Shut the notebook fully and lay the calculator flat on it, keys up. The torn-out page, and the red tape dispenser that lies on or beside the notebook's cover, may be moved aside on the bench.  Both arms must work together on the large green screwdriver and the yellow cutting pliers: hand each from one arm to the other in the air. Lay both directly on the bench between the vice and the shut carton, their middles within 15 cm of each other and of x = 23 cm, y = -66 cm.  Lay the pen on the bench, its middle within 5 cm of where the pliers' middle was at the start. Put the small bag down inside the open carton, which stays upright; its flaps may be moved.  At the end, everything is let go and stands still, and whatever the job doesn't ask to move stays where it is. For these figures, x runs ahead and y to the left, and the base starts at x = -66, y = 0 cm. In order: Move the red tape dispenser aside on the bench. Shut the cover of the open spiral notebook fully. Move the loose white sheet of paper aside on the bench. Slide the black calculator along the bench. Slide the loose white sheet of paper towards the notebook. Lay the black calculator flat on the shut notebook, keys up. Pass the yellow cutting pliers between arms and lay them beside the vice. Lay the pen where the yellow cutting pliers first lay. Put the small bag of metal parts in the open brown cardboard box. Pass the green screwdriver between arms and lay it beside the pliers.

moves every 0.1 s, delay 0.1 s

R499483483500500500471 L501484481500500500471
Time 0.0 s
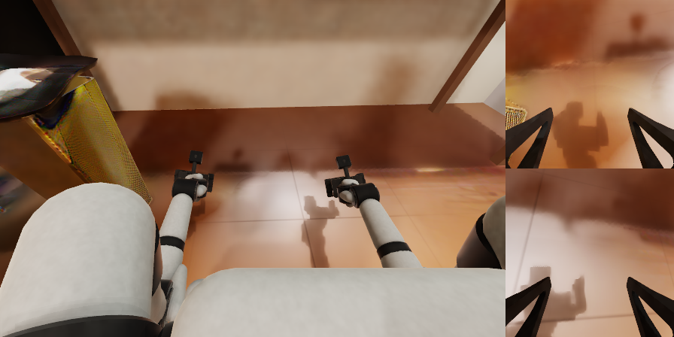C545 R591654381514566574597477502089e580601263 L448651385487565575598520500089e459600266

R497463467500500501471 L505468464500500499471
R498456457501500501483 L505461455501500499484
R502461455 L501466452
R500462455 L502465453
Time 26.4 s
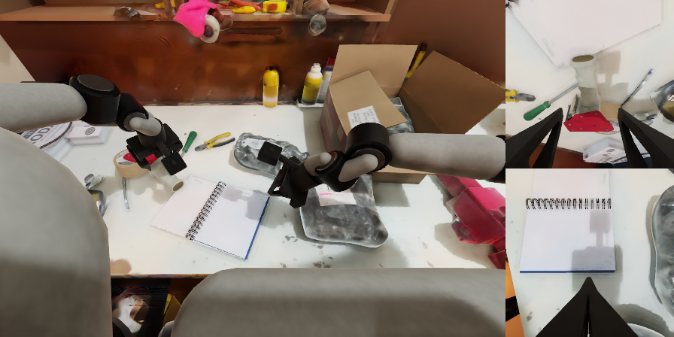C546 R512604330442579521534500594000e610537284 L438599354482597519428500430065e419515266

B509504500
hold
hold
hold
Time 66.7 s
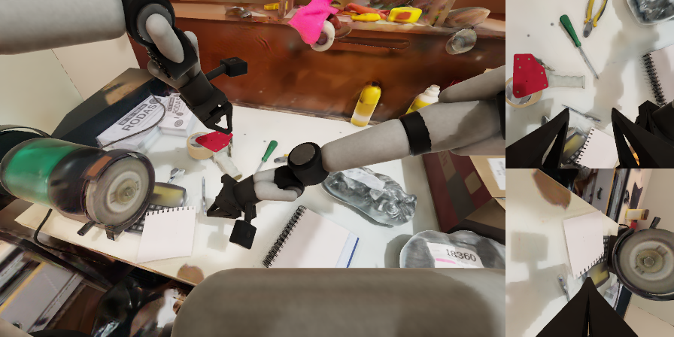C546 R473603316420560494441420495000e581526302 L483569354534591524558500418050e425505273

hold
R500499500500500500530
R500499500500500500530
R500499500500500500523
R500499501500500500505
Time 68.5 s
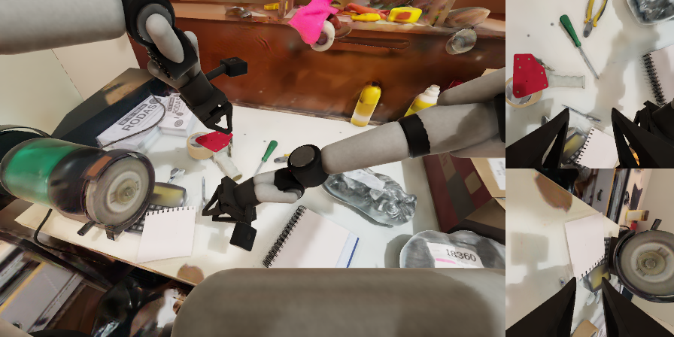C546 R473604315420559493441420496029e581528302 L483569354534591524558500418050e425505273

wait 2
R492512499
R484525498
R483527495
R481526493499501501500
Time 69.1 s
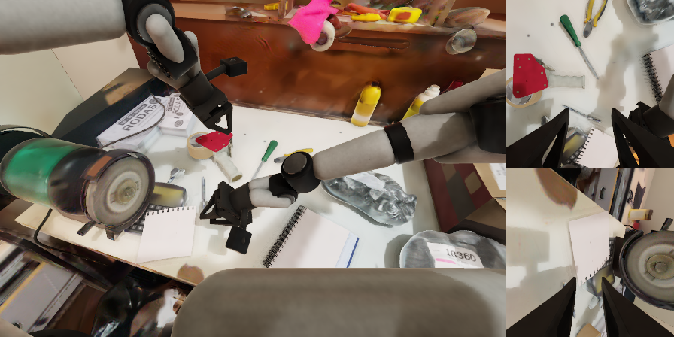C546 R470610315420560494440420495029e578532304 L483569354534591524558500418050e425505273

R479527497
R485518497
R487512495
R486510499
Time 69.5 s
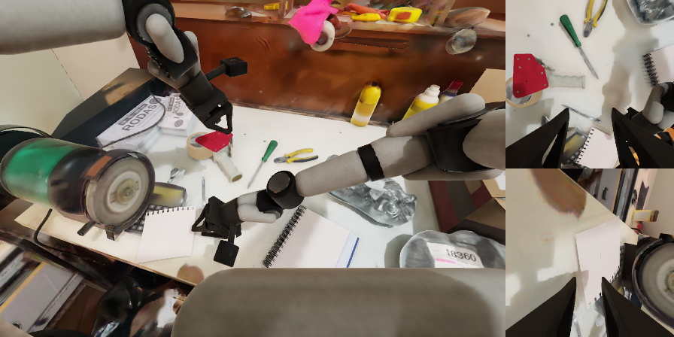C546 R464620314420559494441420496029e572541306 L483569354534591524558500418050e425505273

R489509500
R493505498
R497502501500500500471
R499501502500501500471
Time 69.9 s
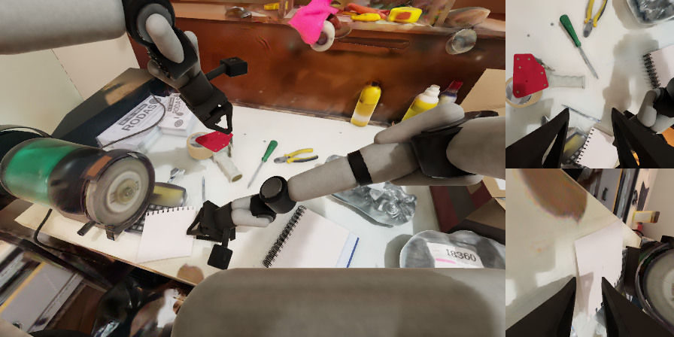C546 R460623313420559494441419496023e569545307 L483569354534591524558500418050e425505273

R499499501500500500485
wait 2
R500498501
R510492501
R519485502
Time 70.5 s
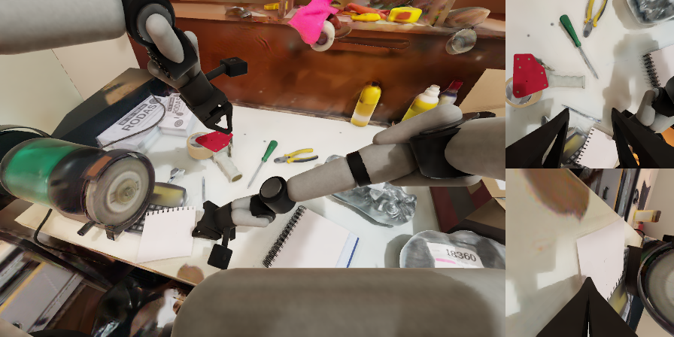C546 R461623314420559494441419496000e570544306 L483569354534591524558500418050e425505273

R525471502
R525461502
R524455501
R523454504e528465485
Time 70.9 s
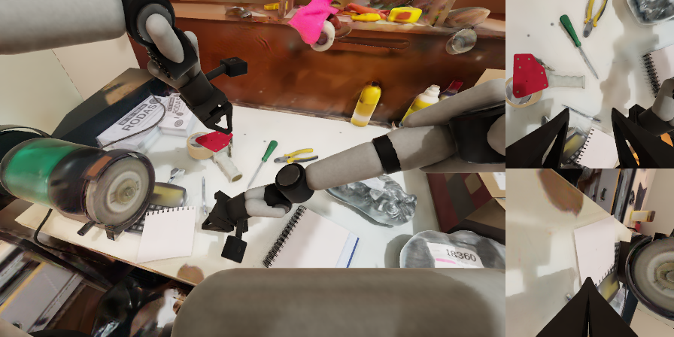C546 R470612314420559494441420495000e577535304 L483569354534591524558500418050e425505273

R513470505e518480490
R506489503
R501500497
R501500497
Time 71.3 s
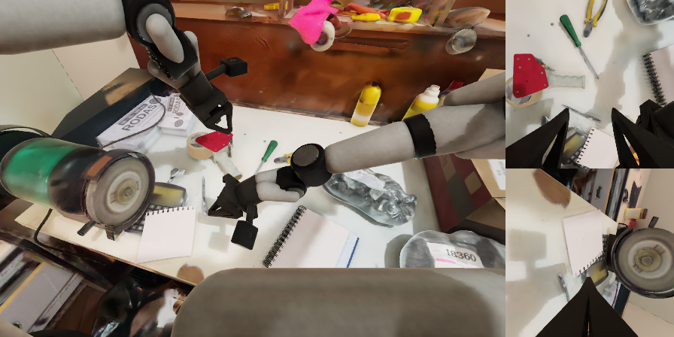C546 R474602316419559495442419494000e583527301 L483569354534591524558500418050e425505273

R501500497
R501500497
R501500498
R500500498
hold
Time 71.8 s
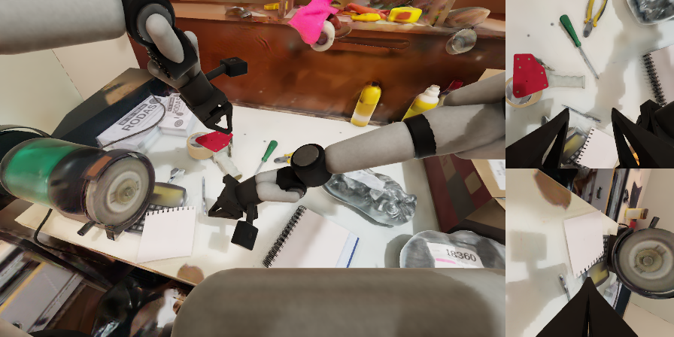C546 R474603315419559495441419495000e582527301 L483569354534591524558500418050e425505273

hold
R493506500499502493500
R486513502498504486500
R480515504499505484500
R479513506501505484500
R478513510501506484500
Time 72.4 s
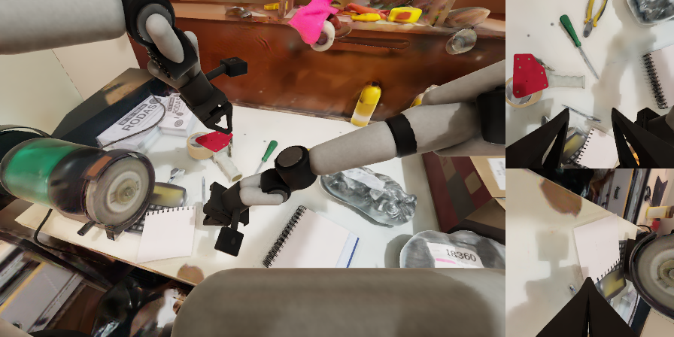C546 R470610314432573495426432502000e576528304 L483569354534591524558500418050e425505273

R477513509501506486500
R484507507501504492500
R486506505501503492500
R488507507501505491500
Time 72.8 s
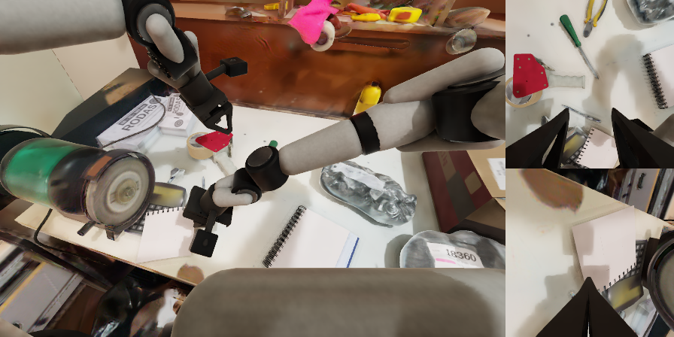C546 R463615315447585499415447506000e566529307 L483569354534591524558500418050e425505273

R485506507501505492500
R488501503501502496500
R491501506501502496500
R492502507501503495500
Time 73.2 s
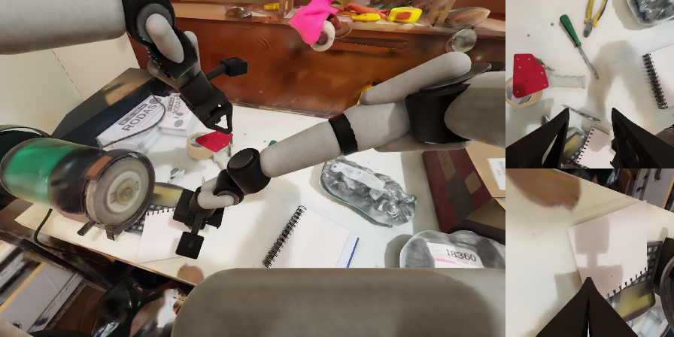C546 R460618316456590501410456509000e559530308 L483569354534591524558500418050e425505273

R491502508501504495500
R491501504501503496500
R491501505501503496500
R492501506501503496500
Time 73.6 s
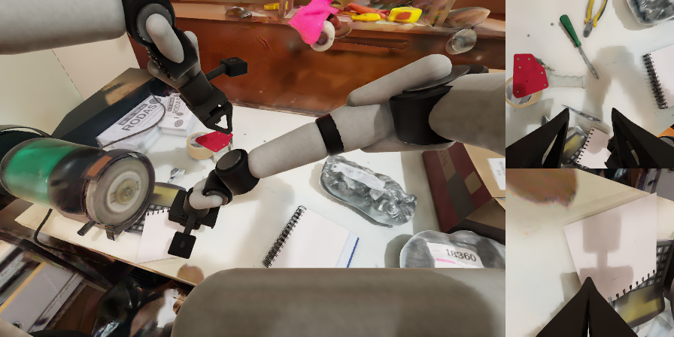C546 R458621317464593503408464512000e555531309 L483569354534591524558500418050e425505273

R493500505501503498500
R495497504
R497497504
R498497505
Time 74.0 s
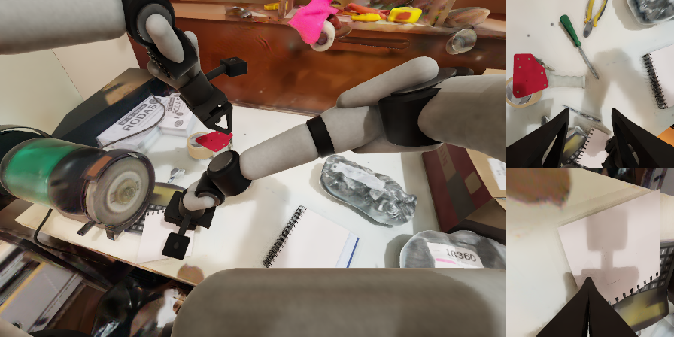C546 R457622317467594504407466513000e552532309 L483569354534591524558500418050e425505273

R498497505
R498497505
R498497504
R499498502
hold
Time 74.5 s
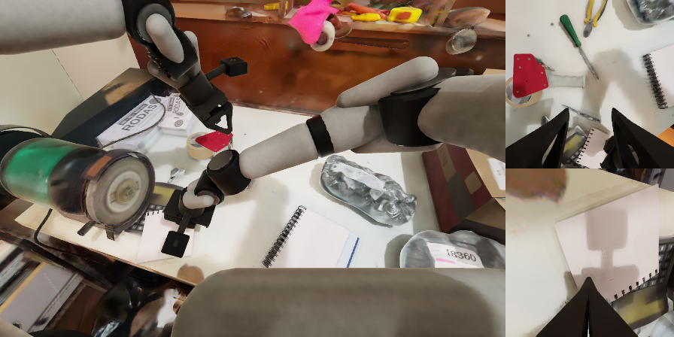C546 R456621318466594505407466514000e552532309 L483569354534591524558500418050e425505273

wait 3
R500501500
R500503500
R500505500
R500506499
R500506499
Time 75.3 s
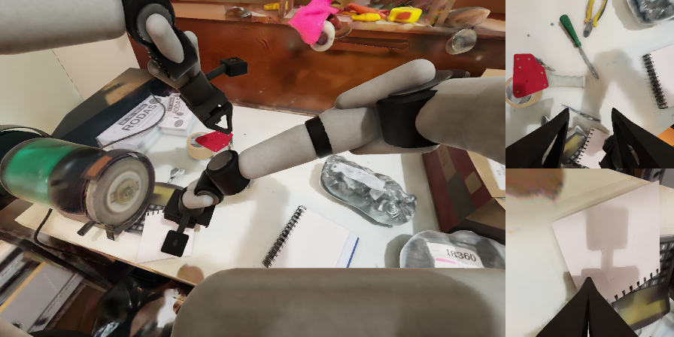C546 R456622319466594505407466515000e551533309 L483569354534591524558500418050e425505273

R501507499
R501507500
R501506499
R501506499
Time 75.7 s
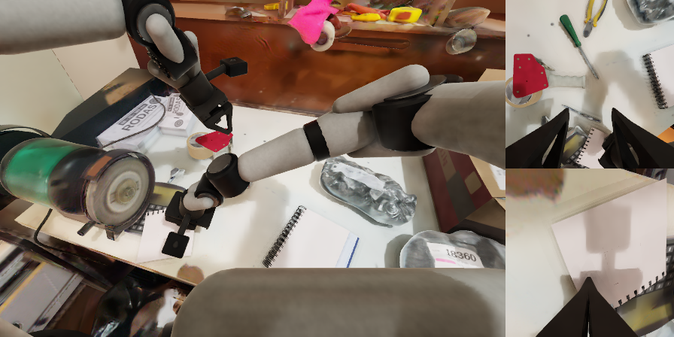C546 R456624319467594504407467516000e551534309 L483569354534591524558500418050e425505273

R500506499
R501507500
R500507499
R500504499
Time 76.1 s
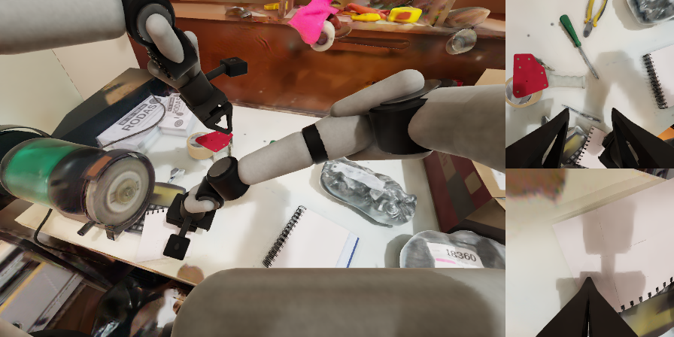C546 R456626319467594504407467516000e550535309 L483569354534591524558500418050e425505273

R501502498
R501501499
R501501499
R501501499
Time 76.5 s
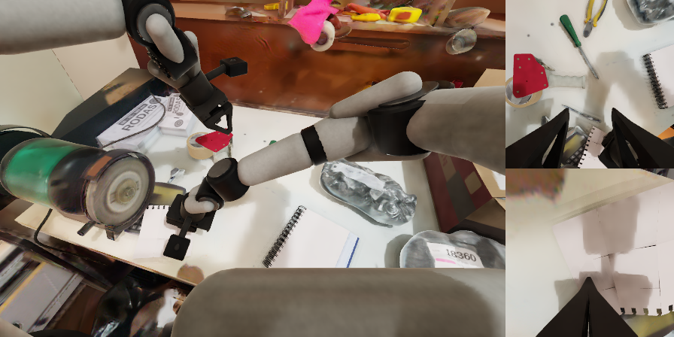C546 R456627319467594504407466516000e550536309 L483569354534591524558500418050e425505273

R501501498
hold
hold
hold
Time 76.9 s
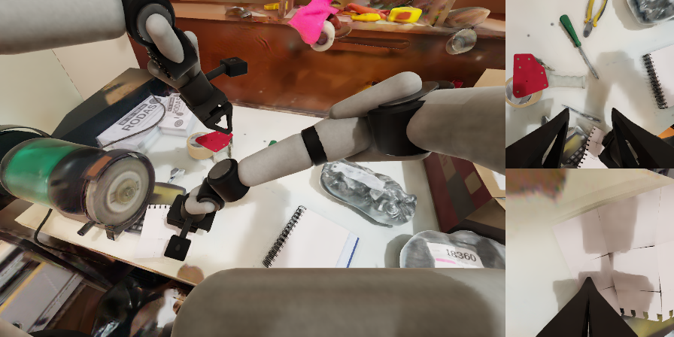C546 R456627319466594505407466515000e550536309 L483569354534591524558500418050e425505273

hold
hold
hold
hold
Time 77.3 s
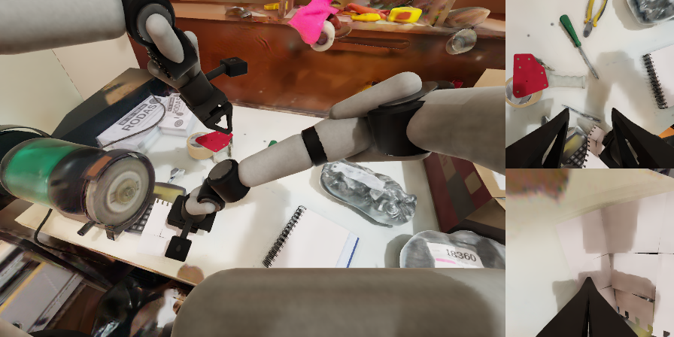C546 R456628319467594505407466515000e550536309 L483569354534591524558500418050e425505273

hold
R502499499
R504501497
R509503492
R513503489
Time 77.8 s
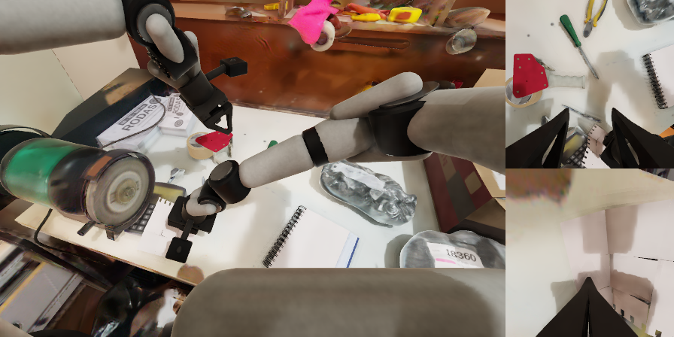C546 R457628318466594505407466515000e551536309 L483569354534591524558500418050e425505273

R517502489
R519502490
R523503492
R525503493
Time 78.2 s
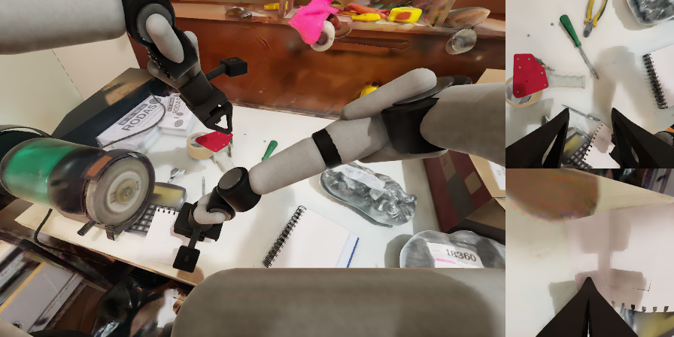C546 R462628313465594505407465514000e555534309 L483569354534591524558500418050e425505273

R528502496
R529502497
R527503498
R523503498
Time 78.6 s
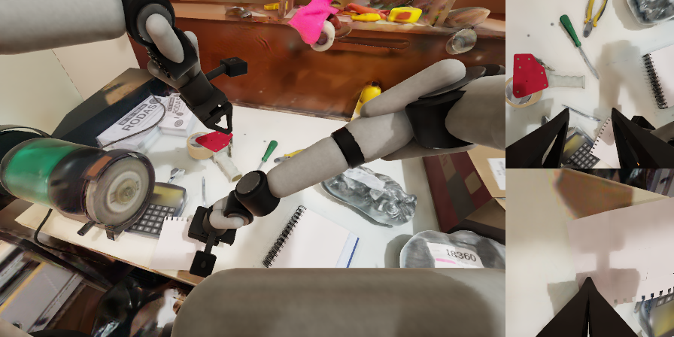C546 R470628311465593505408464514000e561531308 L483569354534591524558500418050e425505273

R520502498
R514502499
R512503499
R512503498
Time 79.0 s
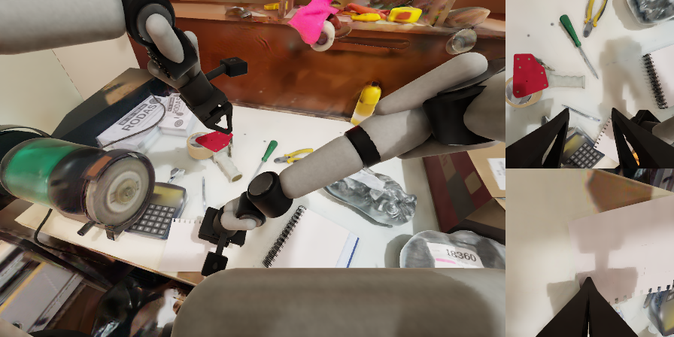C546 R475628311465593505408464514000e565529307 L483569354534591524558500418050e425505273

R514503497
R514502497
R513502498
R513502498
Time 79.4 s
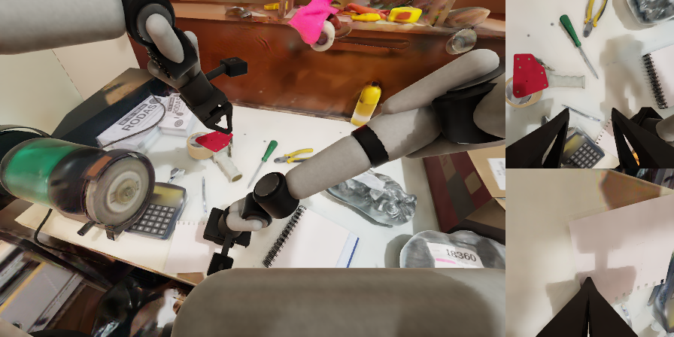C546 R478628310465593505408464514000e567528306 L483569354534591524558500418050e425505273

R510502498
R507502498
R505502498
R505502498
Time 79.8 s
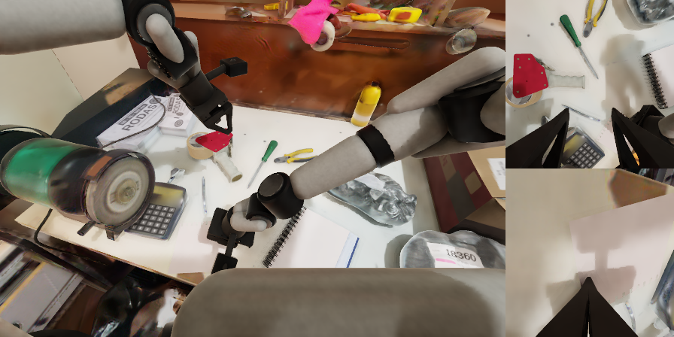C546 R480628310465593506408464515000e568527306 L483569354534591524558500418050e425504273

R505502498
R500500500500500500500
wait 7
R499485501500500500540 L501487488
R498470503500500500540 L501475476
R496471507496506502540 L500468472
R491479513493513505537 L497469475
